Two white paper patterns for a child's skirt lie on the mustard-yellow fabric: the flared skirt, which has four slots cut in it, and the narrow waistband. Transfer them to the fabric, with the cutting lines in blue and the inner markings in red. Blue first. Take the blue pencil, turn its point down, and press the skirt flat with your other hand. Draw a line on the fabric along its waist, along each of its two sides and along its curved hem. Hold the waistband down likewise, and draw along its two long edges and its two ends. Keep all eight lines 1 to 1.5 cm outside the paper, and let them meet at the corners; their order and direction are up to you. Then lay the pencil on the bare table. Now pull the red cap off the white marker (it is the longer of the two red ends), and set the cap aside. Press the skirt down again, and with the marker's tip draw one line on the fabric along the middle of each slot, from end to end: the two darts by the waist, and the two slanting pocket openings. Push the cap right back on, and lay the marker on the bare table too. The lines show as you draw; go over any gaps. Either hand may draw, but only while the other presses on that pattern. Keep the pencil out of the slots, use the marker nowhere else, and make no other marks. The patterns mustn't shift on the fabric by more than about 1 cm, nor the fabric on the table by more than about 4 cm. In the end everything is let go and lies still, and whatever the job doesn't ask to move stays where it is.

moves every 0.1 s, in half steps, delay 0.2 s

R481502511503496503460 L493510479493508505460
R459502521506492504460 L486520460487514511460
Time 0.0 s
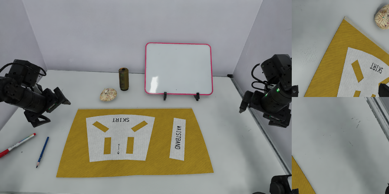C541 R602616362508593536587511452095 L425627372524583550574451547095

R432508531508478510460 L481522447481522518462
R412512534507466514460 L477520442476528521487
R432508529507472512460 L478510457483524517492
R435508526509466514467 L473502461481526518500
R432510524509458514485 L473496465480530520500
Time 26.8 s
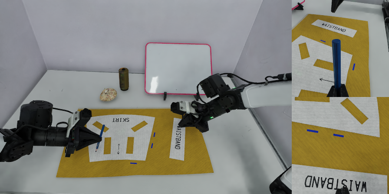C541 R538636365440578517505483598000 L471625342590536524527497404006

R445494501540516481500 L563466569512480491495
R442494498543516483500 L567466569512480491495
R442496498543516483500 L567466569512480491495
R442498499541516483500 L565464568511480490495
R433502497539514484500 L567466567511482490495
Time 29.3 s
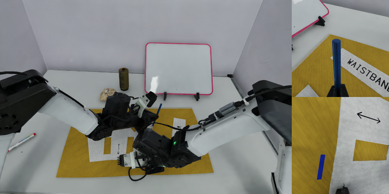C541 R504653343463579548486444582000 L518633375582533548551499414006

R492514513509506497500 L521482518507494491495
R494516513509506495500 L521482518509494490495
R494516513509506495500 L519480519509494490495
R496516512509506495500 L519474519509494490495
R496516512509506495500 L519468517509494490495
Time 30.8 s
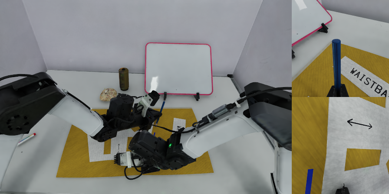C541 R501653346464576554489439578000 L521632378581527551553500415006

R511514496495500493500
R513514495495500493500
R513514495495498493500
R513514495495498493500 L492524495497502503495
R513514495495498493500 L481550488495502508495
R512514493495498493500 L481560488495502508495
R512514493495498493500 L478568487493502509495
R513514495495498493500 L476570487491502512495
R513514495495498493500 L476568487490500514495
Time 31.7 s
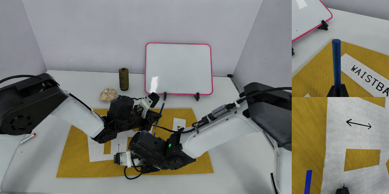C541 R501653346464576555490439578000 L521636377581529551554500416006

R513514495495498493500 L478556514490500514495
R512514493495498493500 L474560539489498517495
R512514493495498493500 L481558566490498514495
R513514495495498493500 L484558585490498512495
R511514496496498495500 L478560569490500514495
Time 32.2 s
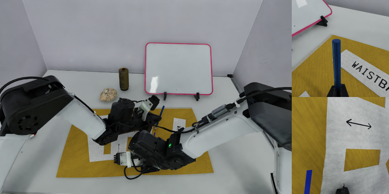C541 R501653346464576555490439578000 L522638381581528551553500415006

R511512494496498495500 L480558569490498512495
R508512493496498495500 L484556567491496512495
R508512493498498494500 L486556562491494512495
R508512493496498495500 L481554558491492512495
R508512493498498494500 L475554549490490512495
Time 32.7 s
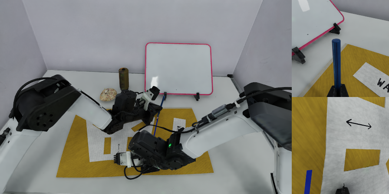C541 R501653346464576555490439578000 L524638394581524554555499417006

R511512494496498495500 L458552526488496515495
R509512495496498495500 L438552505485502518495
R509512497498498494500 L411548496486508520495
R508512493498498494500 L390544495486512520495
R508512493496498495500 L374544499484508521495
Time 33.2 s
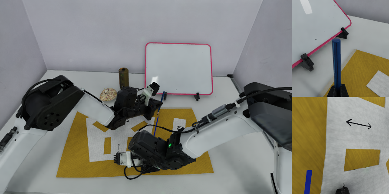C541 R501653346464576555490439578000 L523638400581522555556499417006

R509512495496498495500 L370544500484506521495
R511512496496498495500 L391542492484504521495
R510512492498498494500 L395548485480504522495
R508512493496498495500 L394554478477504523495
R508512493496498495500 L399558475476504521495
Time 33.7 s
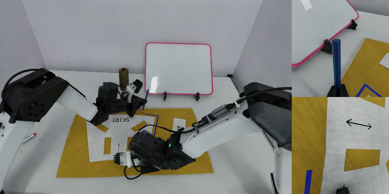C541 R501653346464576555490439578000 L506638403581525553554500416006

R509512495496498495500 L389556476476504521495
R508512493498498494500 L384554474475504520495
R508512493498498494500 L396554471475504520495
R509512495496498495500 L390552467476502517495
R511512496496498495500 L391548463478504516495
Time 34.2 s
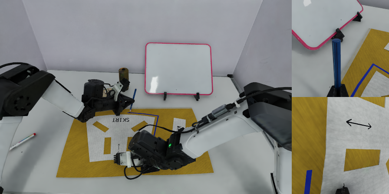C541 R501653346464576555490439578000 L489638404581530551554499416006

R509512497498498494500 L402548459479504514495
R508512493496498495500 L396546459479504514495
R508512493496498495500 L395546457479504512495
R508512493496498495500 L405544455479504512495
R508512493498498494500 L400544451479504512495
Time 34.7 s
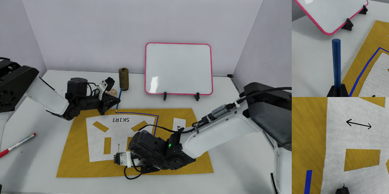C541 R501653346464576555490439578000 L476638403580532551554499416006

R508512493496498495500 L400542447478504510495
R509512495496498495500 L411542443478504510495
R511512494498498494500 L406540440477504508495
R508512493496498495500 L405540436479504507495
R508512493496498495500 L416538437479506506495
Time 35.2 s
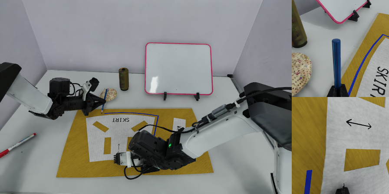C541 R501653346464576555490439578000 L459638401579534551554500416006

R511512494496498495500 L412536438479504506495
R511512494498498494500 L412534438478502504495
R508512493498498494500 L421532439480500503495
R509512495496498495500 L431530444480500503495
R509512495496498495500 L479526435481504500495
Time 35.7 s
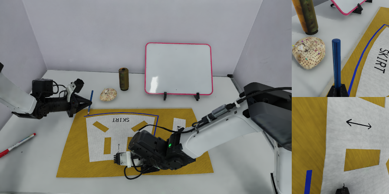C541 R501653346464576555490439578000 L445638398578535551555500417006

R511512496496498495500 L520522425483510500495
R508512493496498495500 L536520400483508500495
R508512493496498495500 L539520384483506500495
R508512493496498495500 L530520400483502500495
R508512493496498495500 L523520405484500502495
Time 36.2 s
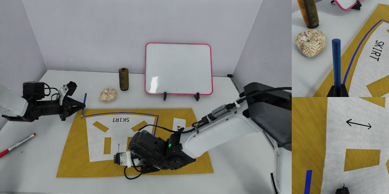C541 R501653346464576555490439578000 L442638392578536551555500416006

R510512492496498495500 L518520408484496504495
R508512493498498494500 L518522402484498504495
R508512493498498494500 L519524393484498504495
R509512495496498495500 L517524394484496504495
R511512496496498495500 L511526400484496504495
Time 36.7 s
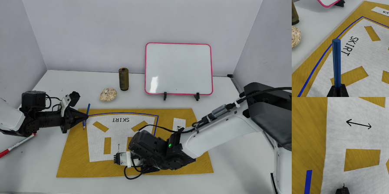C541 R501653346464576555490439578000 L449639375578539549553498415006

R511512494496498495500 L513528395482498504495
R508512493496498495500 L511532396483500506495
R508512493498498494500 L513534389481502507495
R510512492498498494500 L506534411481502507495
R508512493496498495500 L502538412479512507495
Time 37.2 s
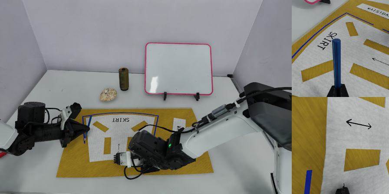C541 R501653346464576555490439578000 L454639359578540547552498415006

R511512494496498495500 L502542410477520508495
R511512496496498495500 L505546390476530509495
R509512495496498495500 L513548370473540508495
R508512493498498494500 L517542358477550506495
R508512493498498494500 L517534353481558505495
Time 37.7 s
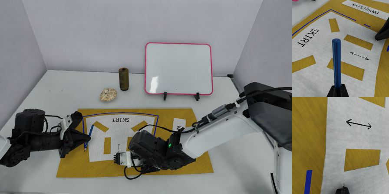C541 R501653346464576555490439578000 L457639350581542541546498411006

R508512493496498495500 L509534378483546506495
R511512494496498495500 L505522409489536504495
R511512494496498495500 L505512437498526501495
R508512493496498495500 L497480450498518494495
R508512493498498494500 L490450455499514485495
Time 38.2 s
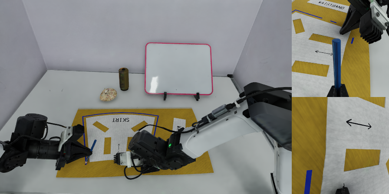C541 R501653346464576555490439578000 L461639336588543521525498403006

R508512493496498495500 L486446460497512486495
R491492488496492501500 L492454477496508489495
R475470484495488508500 L495478498490502495495
R467442478494484513500 L498476501487502500495
R460414476493484517500 L496462499487502500495
